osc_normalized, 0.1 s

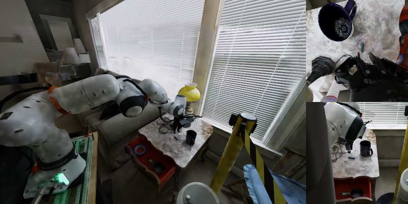R 730 137 79, -1 0 -100, -99 -12 1, 43. Camera 254 -460 744, 35 82 -45, 92 -39 0

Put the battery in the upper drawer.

[-0.001, -0.005, -0.052, 0.000, 0.000, 0.000, 0.04]
